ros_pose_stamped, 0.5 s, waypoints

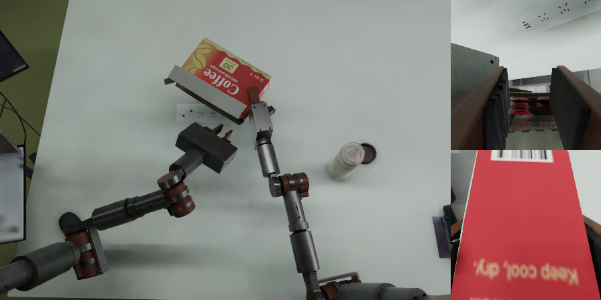R 641 -109 182, 98 21 1, 2 -1 -100, 42. L 532 -27 163, 69 -44 -58, 54 84 1, 25. Camera 79 -39 1191, 36 1 -93, 1 -100 0
right_pose: {position: {x: 0.6412, y: -0.1088, z: 0.1821}, orientation: {x: -0.548, y: 0.439, z: -0.452, w: 0.550}}
right_gripper: {position: 0.0422}
left_pose: {position: {x: 0.5316, y: -0.0266, z: 0.1634}, orientation: {x: 0.253, y: 0.852, z: -0.126, w: 0.441}}
left_gripper: {position: 0.0252}

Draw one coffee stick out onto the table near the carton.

right_pose: {position: {x: 0.6399, y: -0.1077, z: 0.2007}, orientation: {x: -0.538, y: 0.380, z: -0.508, w: 0.555}}
right_gripper: {position: 0.0404}
left_pose: {position: {x: 0.5528, y: -0.0357, z: 0.1556}, orientation: {x: 0.248, y: 0.840, z: -0.128, w: 0.466}}
left_gripper: {position: 0.0223}
